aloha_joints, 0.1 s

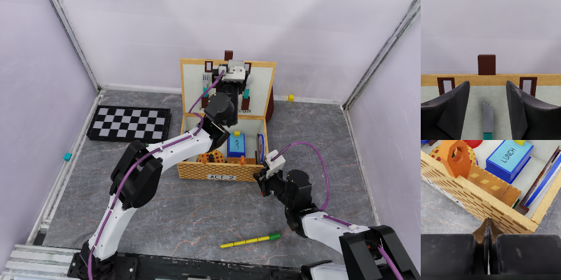R joints 18 80 19 40 -19 -7, 318 -147 89, 74 58 -34, 62 -79 0, 0. L joints -42 131 108 50 -40 19, 553 -24 346, 94 4 34, 4 -100 0, 49. Camera -83 -12 884, 55 3 -83, 8 -100 2
[-0.729, 2.286, 1.879, 0.877, -0.706, 0.328, 0.56, 0.308, 1.391, 0.328, 0.689, -0.324, -0.125, 0.00]

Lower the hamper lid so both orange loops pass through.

[-0.713, 2.306, 1.937, 0.830, -0.690, 0.318, 0.57, 0.308, 1.391, 0.328, 0.689, -0.324, -0.125, 0.00]
